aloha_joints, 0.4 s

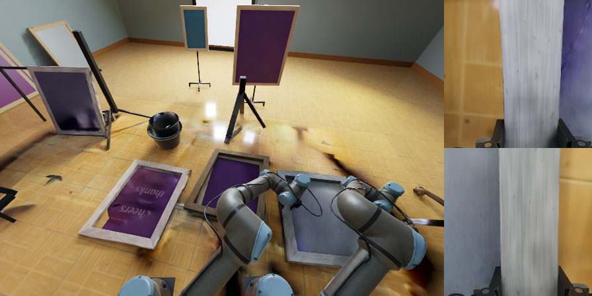R joints -141 -152 -59 -61 90 -46, 404 -939 68, -1 1 -100, -9 -100 -1, 51. L joints -138 -156 -50 -66 89 -41, 454 -483 73, 0 0 -100, -12 -99 0, 51. Camera -59 -42 1145, 70 -2 -71, -1 -100 2
[-2.412, -2.730, -0.870, -1.146, 1.561, -0.723, 0.58, -2.454, -2.655, -1.022, -1.072, 1.568, -0.798, 0.59]

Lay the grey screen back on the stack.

[-2.410, -2.712, -0.866, -1.163, 1.560, -0.722, 0.12, -2.454, -2.637, -1.019, -1.088, 1.569, -0.798, 0.13]
